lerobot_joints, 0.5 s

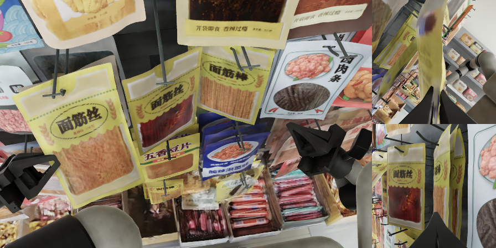R joints -27 87 -84 -115 29 -79 4, 283 -178 1123, 63 69 35, 74 -68 0, 0. L joints -38 113 -74 -117 103 -12 -95, 270 263 1178, 26 -94 23, -76 -5 65, 5. Camera 19 85 1689, 48 -9 -87, -18 -98 0
{"right_j1.pos": -27.5, "right_j2.pos": 86.9, "right_j3.pos": -84.1, "right_j4.pos": -115.5, "right_j5.pos": 29.0, "right_j6.pos": -79.1, "right_j7.pos": 3.9, "right_grip.pos": 0, "left_j1.pos": -37.9, "left_j2.pos": 113.1, "left_j3.pos": -74.3, "left_j4.pos": -117.3, "left_j5.pos": 103.3, "left_j6.pos": -12.2, "left_j7.pos": -95.2, "left_grip.pos": 6}

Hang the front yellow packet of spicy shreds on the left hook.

{"right_j1.pos": -27.9, "right_j2.pos": 87.0, "right_j3.pos": -84.3, "right_j4.pos": -115.6, "right_j5.pos": 30.2, "right_j6.pos": -79.1, "right_j7.pos": 2.6, "right_grip.pos": 0, "left_j1.pos": -40.7, "left_j2.pos": 118.4, "left_j3.pos": -83.2, "left_j4.pos": -119.8, "left_j5.pos": 100.2, "left_j6.pos": -15.3, "left_j7.pos": -99.2, "left_grip.pos": 0}
